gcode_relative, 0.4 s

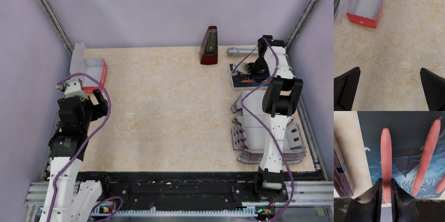R 517 -385 43, 10 8 -99, 99 2 10, 12. L 268 319 248, 91 12 -40, 19 -97 15, 89. Camera -165 19 969, 49 3 -87, 0 -100 -4

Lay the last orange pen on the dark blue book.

T1 G91 G1 X0.8 Y0.5 Z-6.5 A0.0 B-0.1 C0.0 S0.0
